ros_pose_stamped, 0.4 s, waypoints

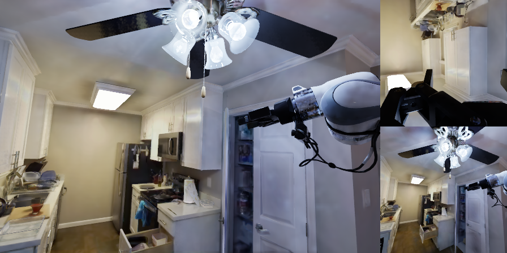R 494 95 965, 91 31 -26, -32 95 2, 87. Camera 86 611 878, 81 -58 12, -59 -81 4
pose: {position: {x: 0.4939, y: 0.0954, z: 0.9649}, orientation: {x: -0.120, y: 0.785, z: 0.107, w: 0.598}}
gripper: {position: 0.0865}

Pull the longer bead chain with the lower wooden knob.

pose: {position: {x: 0.5400, y: 0.1736, z: 1.0876}, orientation: {x: -0.105, y: 0.680, z: 0.115, w: 0.717}}
